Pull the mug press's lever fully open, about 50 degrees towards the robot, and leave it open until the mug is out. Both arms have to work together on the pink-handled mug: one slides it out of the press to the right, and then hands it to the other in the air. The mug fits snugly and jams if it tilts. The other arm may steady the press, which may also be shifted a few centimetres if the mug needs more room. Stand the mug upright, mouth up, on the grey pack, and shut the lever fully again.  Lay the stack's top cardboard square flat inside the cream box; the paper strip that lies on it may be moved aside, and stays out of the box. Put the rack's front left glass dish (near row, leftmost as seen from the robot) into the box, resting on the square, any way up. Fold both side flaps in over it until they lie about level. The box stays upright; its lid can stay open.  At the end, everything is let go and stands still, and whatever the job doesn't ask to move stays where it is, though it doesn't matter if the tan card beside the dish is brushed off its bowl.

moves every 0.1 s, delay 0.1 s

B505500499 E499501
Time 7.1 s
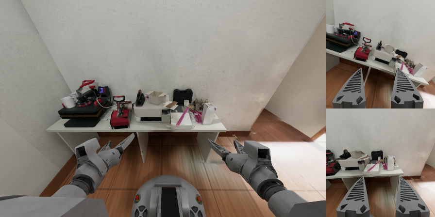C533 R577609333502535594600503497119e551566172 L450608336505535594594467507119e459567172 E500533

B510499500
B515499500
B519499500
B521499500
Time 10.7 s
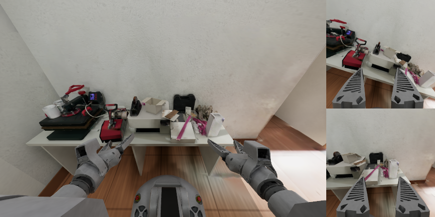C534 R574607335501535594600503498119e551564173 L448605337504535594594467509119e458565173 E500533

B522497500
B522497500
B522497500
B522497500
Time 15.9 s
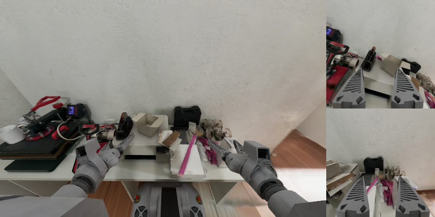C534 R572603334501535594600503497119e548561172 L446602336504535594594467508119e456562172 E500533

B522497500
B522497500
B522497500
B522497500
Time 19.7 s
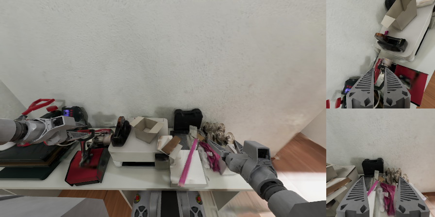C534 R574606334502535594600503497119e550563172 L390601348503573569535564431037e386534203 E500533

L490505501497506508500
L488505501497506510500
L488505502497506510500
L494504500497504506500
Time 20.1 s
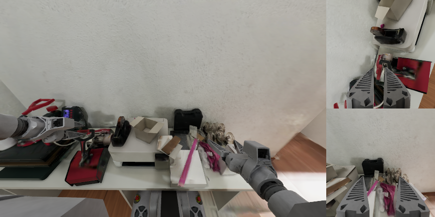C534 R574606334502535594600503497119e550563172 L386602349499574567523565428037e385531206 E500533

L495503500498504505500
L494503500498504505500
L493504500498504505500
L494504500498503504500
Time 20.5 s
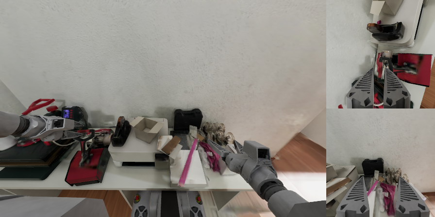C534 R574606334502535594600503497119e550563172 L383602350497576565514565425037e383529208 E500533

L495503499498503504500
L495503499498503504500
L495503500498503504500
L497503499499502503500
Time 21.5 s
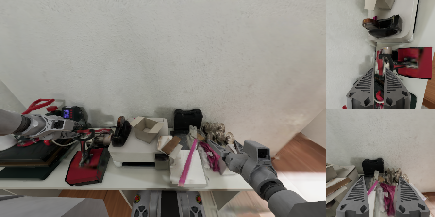C534 R574606334502535594600503497119e550563172 L380603350494577564507564424037e383527211 E500533

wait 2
L499508505
L497516511499499500500
L496516514
L496512514
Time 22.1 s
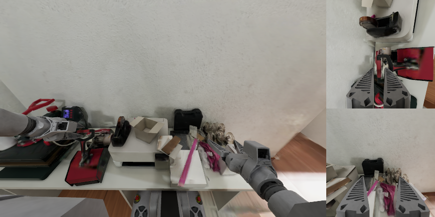C534 R574606334502535594600503497119e550563172 L380609353494578562507563422037e381527214 E500533

L496508512
L496505510
L496504508
L497504508
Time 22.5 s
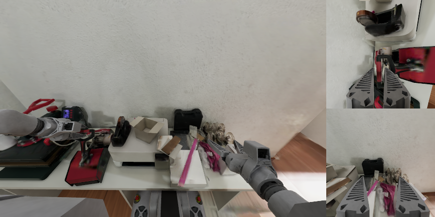C534 R574606334502535594600503497119e550563172 L380612356494578563507563422037e380527218 E500533

L497502505501499501495
L498499503501499501495
L499498501500499500490
L499498501500500500490
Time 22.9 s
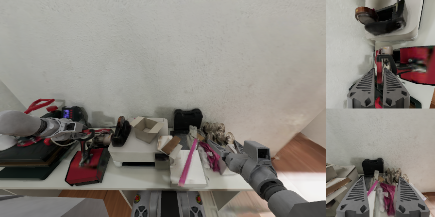C534 R574606334502535594600503497119e550563172 L379613358494577563506563423030e380527220 E500533

L499499501500500500490
L499498501500500500490
L499498501500500500490
L499498501500500500495
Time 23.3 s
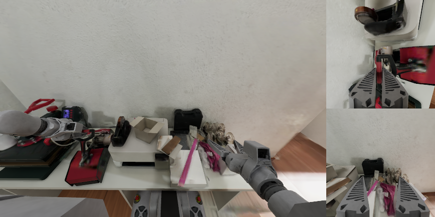C534 R574606334502535594600503497119e550563172 L379614358494578563506563423020e380527220 E500533

L499498501501500500495
L499498501501500500495
L499498501500499500505
L490498500
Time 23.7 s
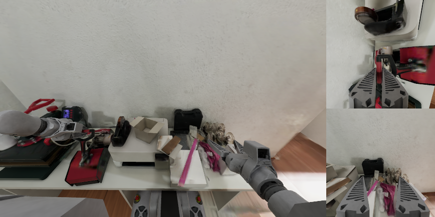C534 R574606334502535594600503497119e549563172 L379614358494578563506563423020e380527220 E500533

L482498499
L481494492
L484489485
L494485475
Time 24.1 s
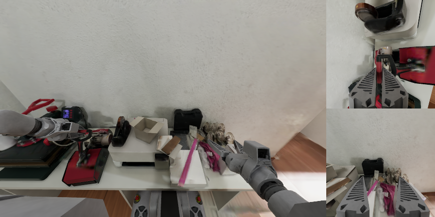C534 R574606334502535594600503497119e550563172 L375612355494578562507563422020e381527217 E500533

L500483469
L500489479
L500491478
L501490470
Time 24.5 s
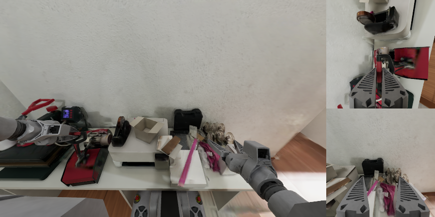C534 R574606334502535594600503497119e550563172 L375607346494578562507563422019e384528206 E500533

L501493477
L501495476
L501496471
L501497476
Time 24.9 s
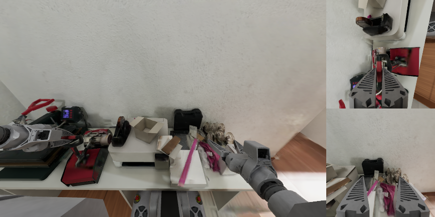C534 R574606334502535594600503497119e550563172 L376605335493578563507563423019e389528197 E500533

L501499479
L501500479
L501500480
L500500484
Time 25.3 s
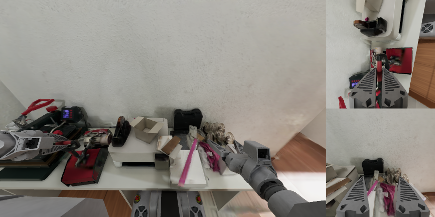C534 R574606334502535594600503497119e550563172 L377605328493578563508563423019e394527190 E500533

L500500487
L500500490
L499500492
L499500494
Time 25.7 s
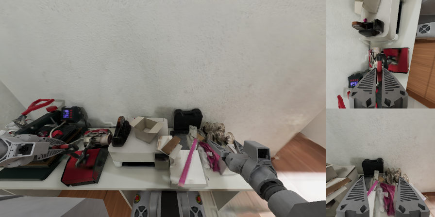C534 R574606334502535594600503497119e550563172 L377605324494578563508563423019e397527186 E500533

L499500495
L499500494
L500500493
L500501493
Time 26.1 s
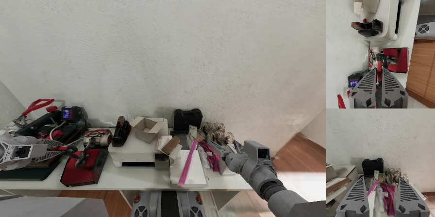C534 R574606334502535594600503497119e550563172 L377605322493578563508563423019e398527185 E500533

L500501495
L500501497
L500501498
L500501498
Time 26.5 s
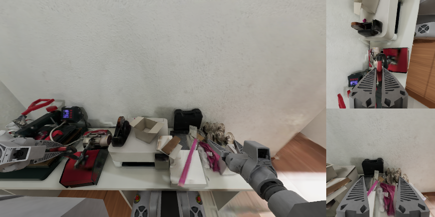C534 R574606334502535594600503497119e550563172 L377605321493577563508563423019e399527184 E500533

L500501498
L500501498
L500501498
L500501498
L500501498
L500501498500501500518
L500501498500501500518
L500500498500500500512
hold
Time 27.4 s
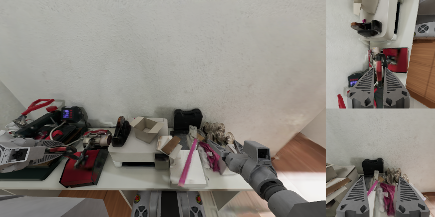C534 R574606334502535594600503497119e550563172 L377605321494577563507563423035e399527183 E500533

hold
hold
hold
L501485495501499500500
L502470491502499499500
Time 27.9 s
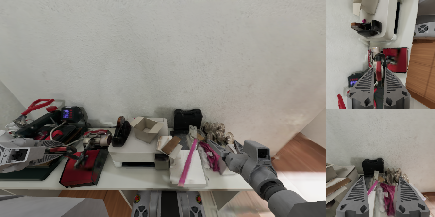C534 R574606334502535594600503497119e550563172 L377604321493577563507564423036e400526183 E500533

L504466511506496498500
L505467534510495497500
L505472544510496497500
L505480541507497497500
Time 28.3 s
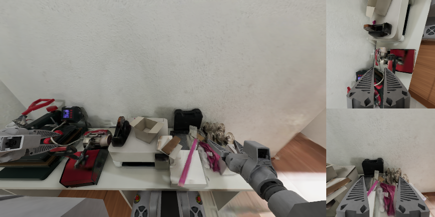C534 R574606334502535594600503497119e550563172 L377590329491570570513571431036e399528184 E500533

L506485538506498497500
L504490525504499497500
L504496526502500497500
L504501532500500496500
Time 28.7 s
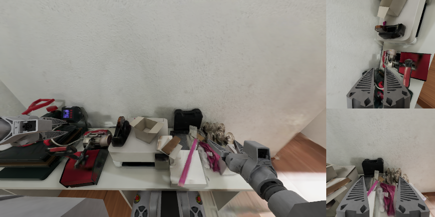C534 R574606334502535594600503497119e550563172 L378587340491567574517574435036e392530192 E500533

L506501539500501495500
L505500526501501497500
L505505525500501497500
L504513529497502496500
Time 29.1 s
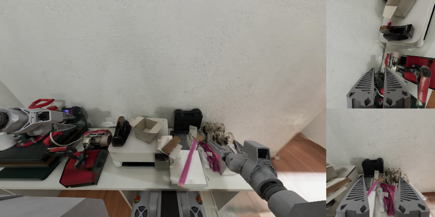C534 R574606334502535594600503497119e550563172 L380589352495568573520573434036e386529204 E500533

L505514535496503495500
L505508524498502497500
L507511523498503497500
L506518526496503496500
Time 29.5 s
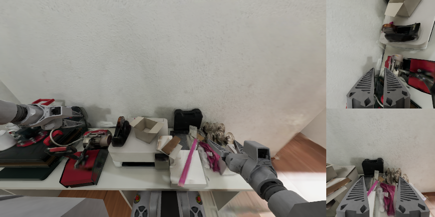C534 R574606334502535594600503497119e550563172 L380594362500571570522569431036e381528217 E500533

L506520532495504496500
L506511523497503497500
L506511522497503498500
L507519525496502497500
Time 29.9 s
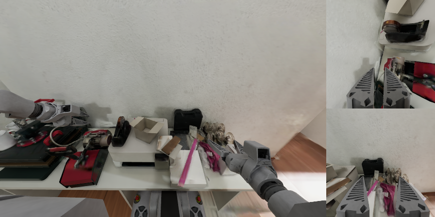C534 R574606334502535594600503497119e550563172 L381601371505575566523563426036e379525230 E500533

L507522530495503496500
L506512522497502498500
L505513519494502500500
L507524518489503500500
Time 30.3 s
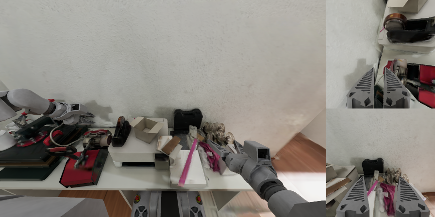C534 R574606334502535594600503497119e550563172 L383610379509580560523557421036e380523244 E500533

L507521516491503501500
L506504518491505502500e503515538
L504499517488507505500e501519543
L502494515490506504500e500519535
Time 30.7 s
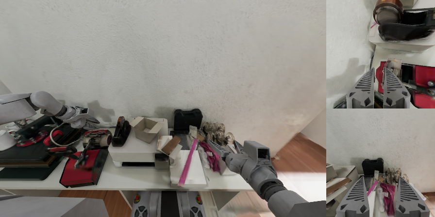C534 R574606334502535594600503497119e550563172 L385623378510588547520545413036e381526254 E500533

L504495512488508505500e501524539
L507496510487509505500e502525541
L511494510487510504500e504522542
L512488513492508503500e504514534
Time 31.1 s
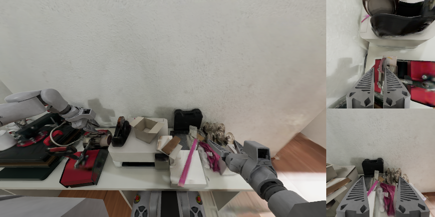C534 R574606334502535594600503497119e550563172 L384628375508594533513532406036e381532262 E500533

L511486514495507502500e504507528
L507487511497505501500
L503496503497503501500
L502498501497503501500
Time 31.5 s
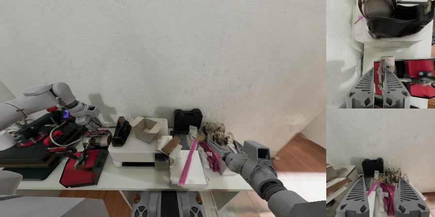C534 R574606334502535594600503497119e550563172 L386627377507597525505524403036e382535270 E500533

L501499500497503501500
L500495502498502501500
L501496501498502501500
L501496501498502501500
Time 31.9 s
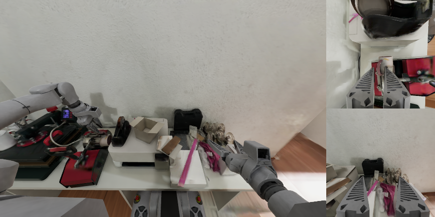C534 R574606334502535594600503497119e550563172 L387629375506598519502519402036e383532274 E500533

L501494502
L501492504
L501497501
L502499499
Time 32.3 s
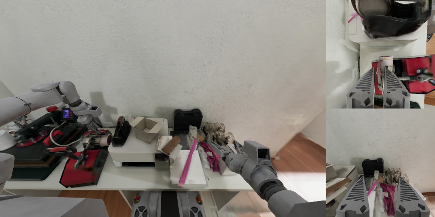C534 R574606334502535594600503497119e550563172 L386628376505598519501519402036e383530275 E500533

L502499499
hold
hold
hold
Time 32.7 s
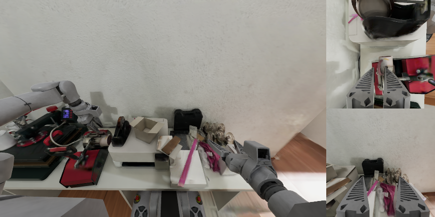C534 R574606334502535594600503497119e550563172 L387628376506598518501518402036e383529276 E500533

hold
Le500485502
Le500473505
L496484512504499500500e500467505
L497479516505499499500e501468505
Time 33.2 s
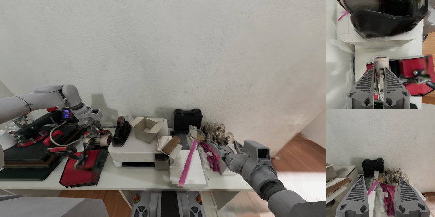C534 R574606334502535594600503497119e550563172 L387633372505599514499514401036e383526277 E500533

L499478517506498499500e502467505
L499480515506498498500e503464505
L500483512505498498500e506458508
L499489507503499499500e506463507
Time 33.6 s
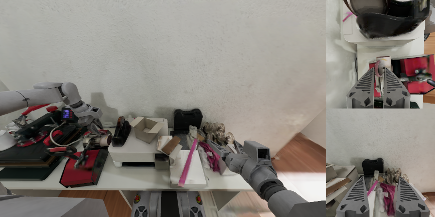C534 R574606334502535594600503497119e550563172 L387630375505599516500516401036e384520279 E500533

L497493502e506467507
L497494502e505470506
L495493501e504472504
L495493501e504475503
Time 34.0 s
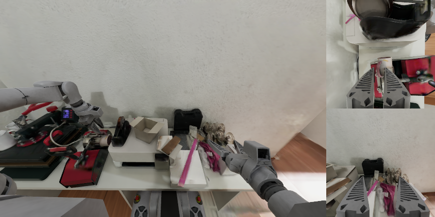C534 R574606334502535594600503497119e550563172 L388630376506598516500517401036e384516280 E500533

L494493501e503478501
L494493501
L494491503
L496498498e501489499
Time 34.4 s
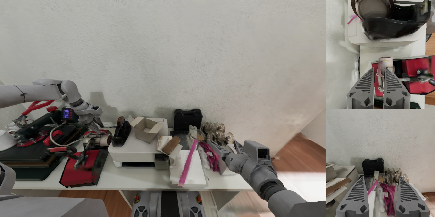C534 R574606334502535594600503497119e550563172 L388627377506598518500518402036e385513281 E500533

L496502495e501490500
L498496501
L498499499
L497503495
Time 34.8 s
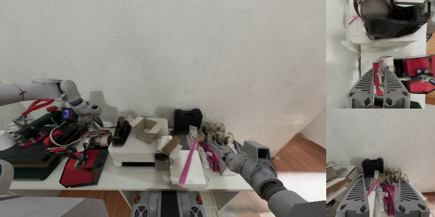C534 R574606334502535594600503497119e550563172 L387628377506598518500518402036e385512281 E500533

L498501497
L498503495
L499503497
L499502497
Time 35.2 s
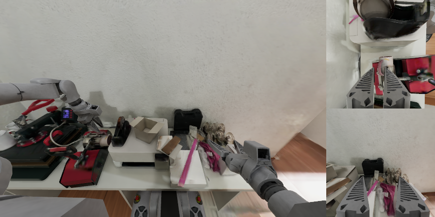C534 R574606334502535594600503497119e550563172 L387628377506598518500518402036e385511281 E500533

L499502498
L500501498
hold
hold
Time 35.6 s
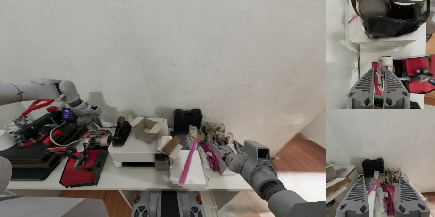C534 R574606334502535594600503497119e550563172 L387628376506598518500518402036e386511282 E500533

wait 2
L500510502
L501518504501499499500
L501519502
L501517500
L501515501
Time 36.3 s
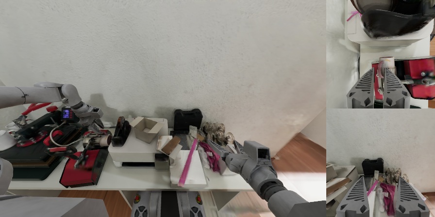C534 R574606334502535594600503497119e550563172 L387633378507598520502519402036e386512284 E500533

L501514500
L501509499e505497508
L501508499e505496507
L501498508
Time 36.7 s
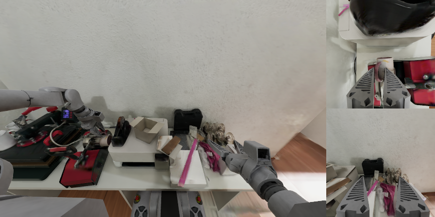C534 R574606334502535594600503497119e550563172 L387639377507598518502518402036e387513286 E500533

L501502505
L501505501
L501507500
L501508500
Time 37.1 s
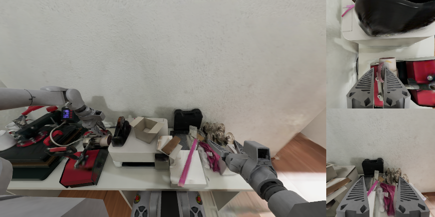C534 R574606334502535594600503497119e550563172 L388639379507598519502519402036e388512288 E500533

L500506499
L500504499500501500495
L500502499500501500495e503497503
L500502498499500500494e503497503
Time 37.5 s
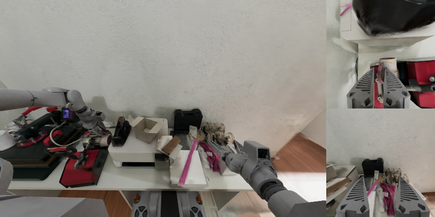C534 R574606334502535594600503497119e550563172 L388641379507598519501519402031e389513289 E500533

L500499501500500500494
L500499500500500500495
L498502498500500501494
L500501500500500501494
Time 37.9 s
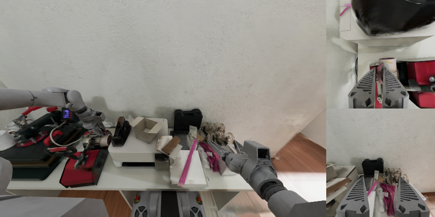C534 R574606334502535594600503497119e550563173 L388641379507598519501519402024e389512289 E500533

L499500501500500500494
L499499500500500500494
L499499500500500500495
L499499501500500500495
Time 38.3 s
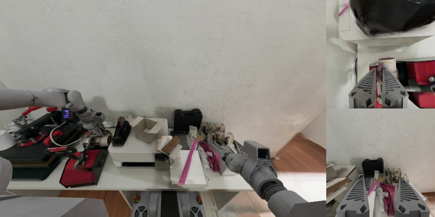C534 R574606334502535594600503497119e550563173 L388641379507598519501519402021e389512289 E500533

L499499501500500500507
hold
hold
hold
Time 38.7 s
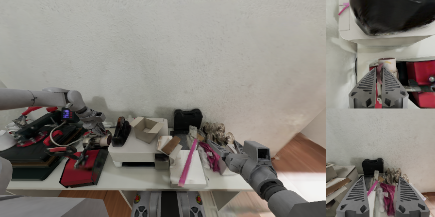C534 R574606334502535594600503497119e550563173 L388641379507598519501519402021e389512289 E500533

hold
L501499501
L502498502
L504498502
L505498502
L507498502
L506498502
L505498502e503495503
L504498502e503496503
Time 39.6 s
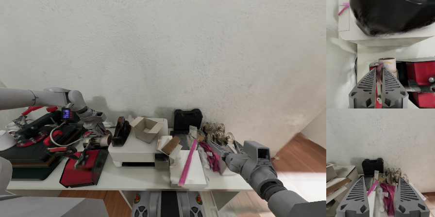C534 R574606334502535594600503497119e550563172 L388641379506598519501518402021e390512290 E500533

L504497503
L504498502
L504498502
L504498502
L503498502
L503499502
